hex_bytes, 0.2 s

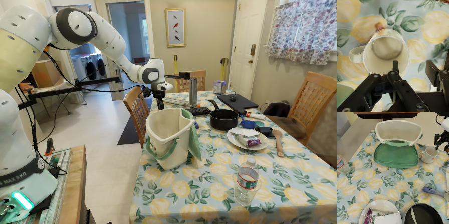R -76 441 914, 0 100 1, -23 -1 97, 42. Camera 577, -3 43 90, 100 6 0

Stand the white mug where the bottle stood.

8088018D080080080080D
